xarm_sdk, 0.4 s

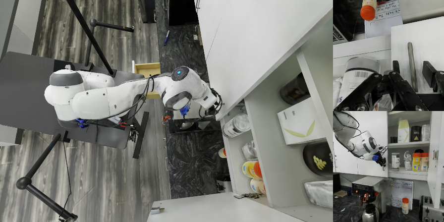R 682 -21 584, 60 0 -80, 0 100 0, 40. Camera 491 -353 1421, -6 30 -95, 98 19 0
arm.set_servo_cartesian([682.2, -20.6, 584.1, 179.8, 37.0, -179.9])
arm.set_gripper_position(385)

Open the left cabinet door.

arm.set_servo_cartesian([685.1, -19.3, 588.2, 180.1, 37.7, -179.7])
arm.set_gripper_position(384)
